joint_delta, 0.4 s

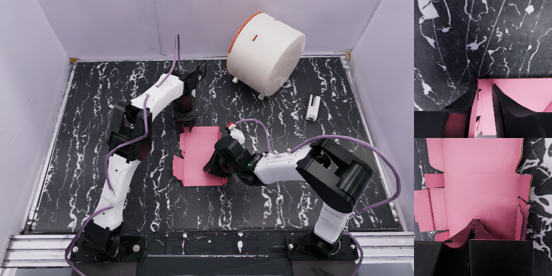R joints 50 101 42 14 6 59, 256 20 18, 54 48 -69, 1 -82 -57, 0. L joints -26 140 120 -64 -2 -26, 413 94 16, 12 -2 -99, 0 -100 2, 20. Camera -183 21 946, 51 0 -86, -1 -100 0

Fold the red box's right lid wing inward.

R500501500481505495500 L502497507485481496480
